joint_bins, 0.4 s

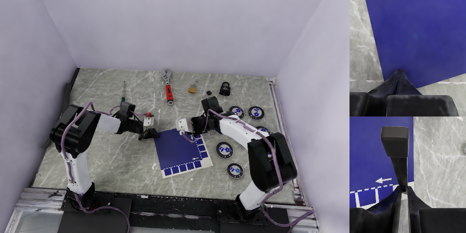R joints 24 97 59 -23 -30 -82, 336 -94 80, 18 64 -75, 87 26 43, 9. L joints -18 114 50 9 60 50, 319 62 20, 2 -92 -40, -100 -2 -1, 0. Camera -133 -42 920, 53 3 -85, 6 -100 1

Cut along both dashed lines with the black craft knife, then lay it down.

103 161 143 139 82 68 1 128 128 129 126 129 128 0
